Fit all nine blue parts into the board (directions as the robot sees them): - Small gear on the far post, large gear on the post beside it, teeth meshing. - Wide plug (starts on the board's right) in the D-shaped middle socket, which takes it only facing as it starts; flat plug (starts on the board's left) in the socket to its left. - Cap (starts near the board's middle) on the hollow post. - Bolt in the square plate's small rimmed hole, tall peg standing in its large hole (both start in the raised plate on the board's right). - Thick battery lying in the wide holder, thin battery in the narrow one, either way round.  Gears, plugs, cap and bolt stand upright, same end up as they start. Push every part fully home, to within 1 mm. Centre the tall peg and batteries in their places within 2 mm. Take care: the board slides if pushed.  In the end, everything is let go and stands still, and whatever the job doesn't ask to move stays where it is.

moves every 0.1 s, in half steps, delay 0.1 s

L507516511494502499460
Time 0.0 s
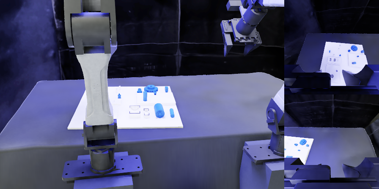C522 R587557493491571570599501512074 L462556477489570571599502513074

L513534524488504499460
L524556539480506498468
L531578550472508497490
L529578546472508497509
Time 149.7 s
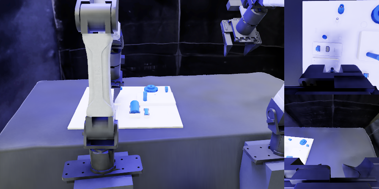C522 R587557493491571570599501512074 L471600474493596527600505507010

L501522494501510494491
L501522494500508496491
L501522494498508496491
L501522494498506498491
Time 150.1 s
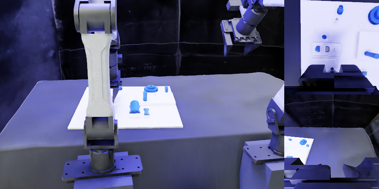C522 R587557493491571570599501512074 L471600474497596527600501506010

L501522494500506498491
L501522494500506498491
L501522494498506498491
L501522492498506498491
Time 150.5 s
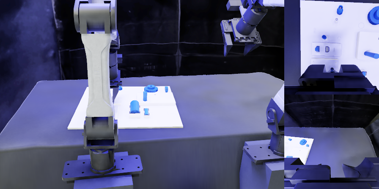C522 R587557493491571570599501512074 L471601474498596527600501506010

L501506494500506500491
L501502494
L501502494
L501502494
L501502494
L499502494
L501502494
L501502494
L501502494
L501502494
L501502494
L500500498500502500515
L500496502500500500515
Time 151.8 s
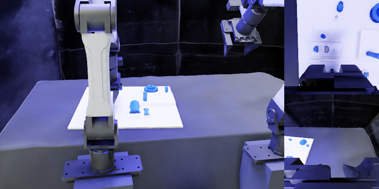C522 R587557493491571570599501512074 L471602474498596527600500505010

L500496502500500500514
L500492502
L501462510514500500500
L500438516522500500500
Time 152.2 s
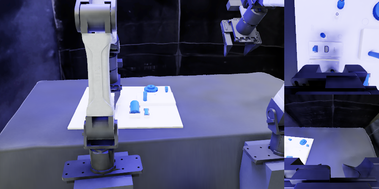C522 R587557493491571570599501512074 L471604474498597525600500505023

L500412520532500502500
L500386522540500500500
L500386520540500500500
L500400514536500500500
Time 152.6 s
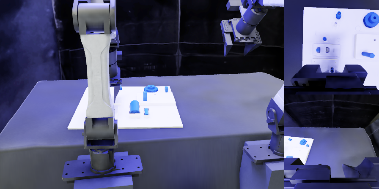C522 R587557493491571570599501512074 L471596476498594535600500505023

L519436506518502500500
L536460500504502500500
L561476495490502499500
L579480495482502498500
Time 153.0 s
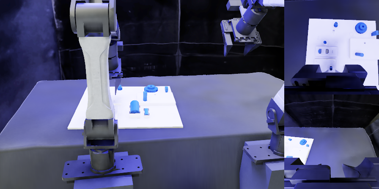C522 R587557493491571570599501512074 L472590477498591541600500505023

L567482497484500500500
L553482494486496502500
L539480490488494503500
L537478494489494505500
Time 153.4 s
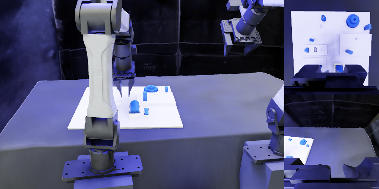C522 R587557493491571570599501512074 L485592475503596530600497500023

L532476498492496503500
L526476499496496504500
L516474500498496504500
L512476503
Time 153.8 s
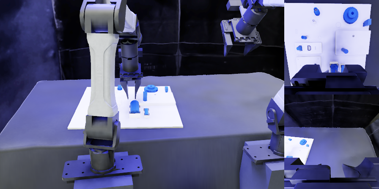C522 R587557493491571570599501512074 L491593474502597522600497500023

L511480507
L511484507504498504500
L511486509
L509486509506498505500
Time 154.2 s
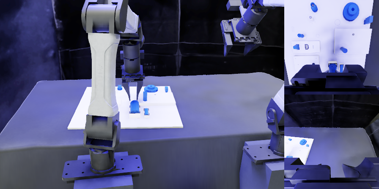C522 R587557493491571570599501512074 L492595473502598519600498501023

L505480513506498503500
L503478512508498503500
L503476512508498503500
L502474514510498503500
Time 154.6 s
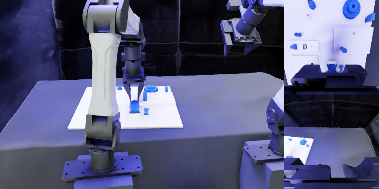C522 R587557493491571570599501512074 L493596472502598518600498501023

L502474514510498503500
L502474514510498503500
L502474514508498503500
L501476510508500503500
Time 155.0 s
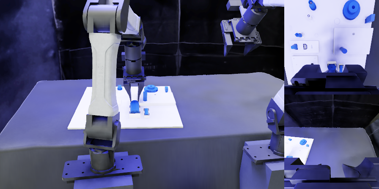C522 R587557493491571570599501512074 L493595473501598519600499501023

L500482504
L498490498
L498492496
L498492498
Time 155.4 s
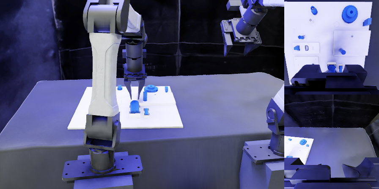C522 R587557493491571570599501512074 L493594474500598521600500501023

L500492500
L500494498
hold
hold
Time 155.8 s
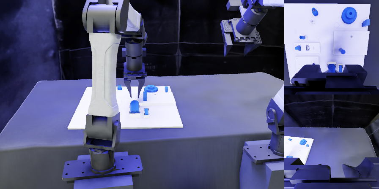C522 R587557493491571570599501512074 L493592474500598522600500501023

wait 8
L500512498
L500522496
L500528498
L500530504
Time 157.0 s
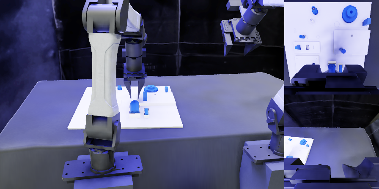C522 R587557493491571570599501512074 L493593473500598520600500501023

L502526514
L504526521504500496500
L504526523
L502528522
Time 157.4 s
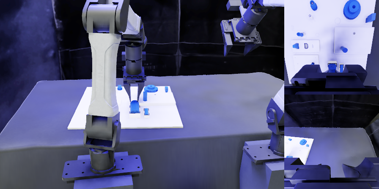C522 R587557493491571570599501512074 L493595472499598520600500501023

L500532516500500498500
L499538508496500500500
L498542502494500499500
L498540502494500499500
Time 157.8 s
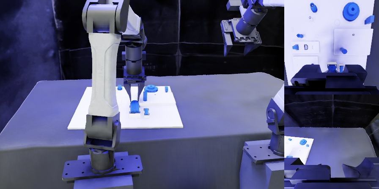C522 R587557493491571570599501512074 L493596473500598521600500501023

L498536504
L500536504
L500534504
L500530502
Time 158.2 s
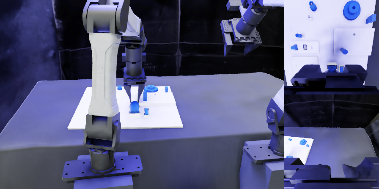C522 R587557493491571570599501512074 L493598473500598520600500501023

L500514504
L498512504
L498512504
L498510504
L498510504
L498510504
L498510504
L498510504
L498510504
L498510504
L498510504
L499488510508500499508
L500466514516500498508
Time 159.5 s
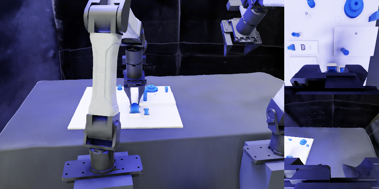C522 R587557493491571570599501512074 L493599473500598519600500501026

L500440516523500496500
L502410520531500493500
L502396520535500492500
L502396516535500492500
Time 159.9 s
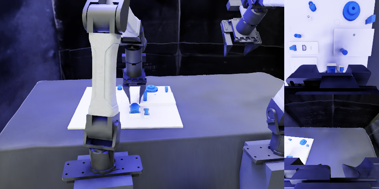C522 R587557493491571570599501512074 L493596474501597524600498501031

L507426523521506496500
L515452530508514499500
L527466547498526502500
L534474554491534505500
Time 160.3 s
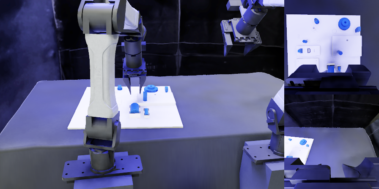C522 R587557493491571570599501512074 L494589478503594533600497499031

L528478533489530505500
L530478515487530505500
L528476505486528502500
L529474511488526503500
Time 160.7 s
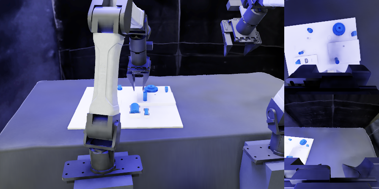C522 R587557493491571570599501512074 L497590487504596529599500487031

L527476509488524501500
L521474494490518501500
L517478490492514499500
L515482490492512499500
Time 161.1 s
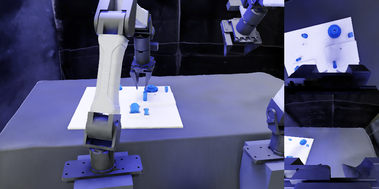C522 R587557493491571570599501512074 L500591490504597524598501479031

L517486496494512497500
L518488500496512498500
L518486500496510498500
L520482502498510498500
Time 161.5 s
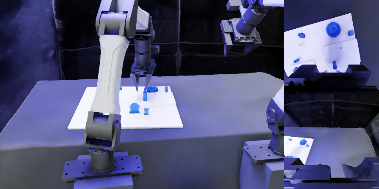C522 R587557493491571570599501512074 L500593490504598521597502476031

L518476500500508496500
L516472498500508496500
L515472496500506496500
L515472496500506496500
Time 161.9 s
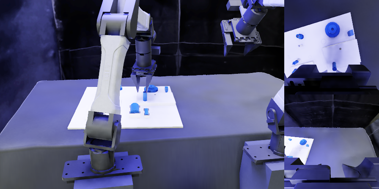C522 R587557493491571570599501512074 L500594491504598521597502474031

L515472496500506496500
L513474495
L509480495
L503488494
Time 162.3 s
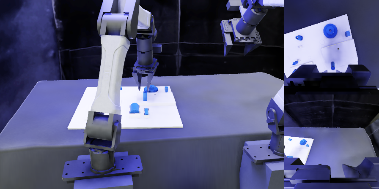C522 R587557493491571570599501512074 L502592491506598521596500472031

L498490496
L500492500
L500492502
L500492504
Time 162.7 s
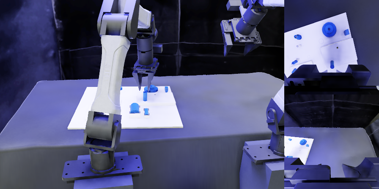C522 R587557493491571570599501512074 L502592490506598519596500472031

L500492504
L500492504
L500492504
L500492504
L500492504
L500492504
L500494504
L500498504
hold
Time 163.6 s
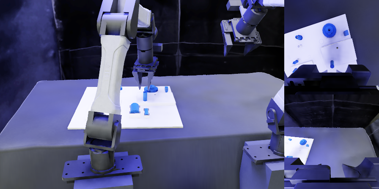C522 R587557493491571570599501512074 L502591490506598520596500472031

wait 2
L502514504
L503528508
L503528508
L503540508
L504548504
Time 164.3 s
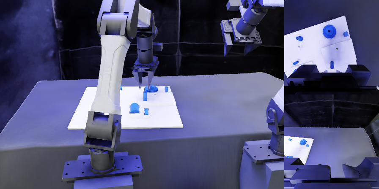C522 R587557493491571570599501512074 L502590491507597522596500472031

L502554502
L500556498494500503500
L500560496492500503500
L500562496492500503500
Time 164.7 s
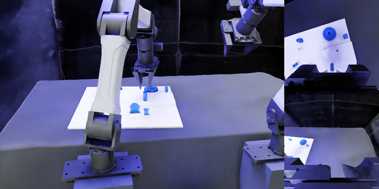C522 R587557493491571570599501512074 L503591493507597525596500472031

L501568494490500503500
L499572492487500505500
L499572490487500505500
L499568488487500505500
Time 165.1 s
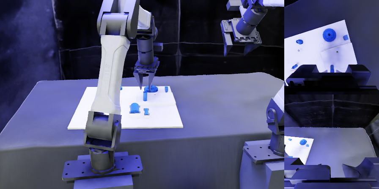C522 R587557493491571570599501512074 L503592494508596526596500472031

L498564486487500505500
L497560488487500505500
L498558486487500505500
L498558486487500505500
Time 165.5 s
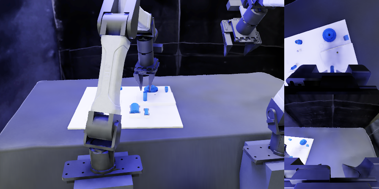C522 R587557493491571570599501512074 L503593494508596526596500472031

L498558486487500505500
L498550486487500505500
L499530490492500503500
L502508498
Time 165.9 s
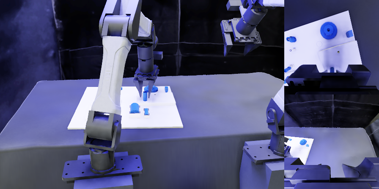C522 R587557493491571570599501512074 L503600492506598520596500472031

L502496502
L500494504
L500494502
L498496502
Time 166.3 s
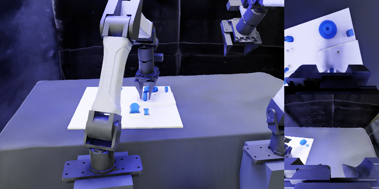C522 R587557493491571570599501512074 L503601492506598520596500471031

L500494502
L500496502
L500494502
L500496502
L500496502
L500496502
L500496502502498500469
L500496502502498500469
L500496502502498498483
L500496500502498498488
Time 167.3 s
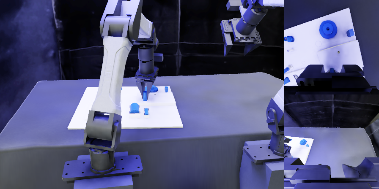C522 R587557493491571570599501512074 L503601492506598520596500471013

L500496500502500498488
L500496500502500498488
L502484502504498498490
L502472504508500497490
L503452508513500495490
L503434510519500494490
L505424511521500492490
L505420513523500493490
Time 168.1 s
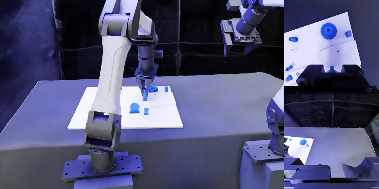C522 R587557493491571570599501512074 L503597493507597524596500471013

L503434508519500494490
L502450504513500495490
L479474486506492503490
L455488469501484508490
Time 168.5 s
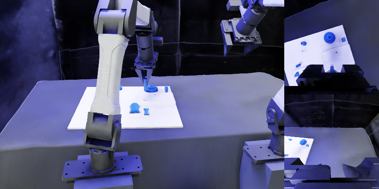C522 R587557493491571570599501512074 L504587494509594533596500471013

L433498450498478514490
L419500447496472520490
L409502450497468524490
L431498468500476520490
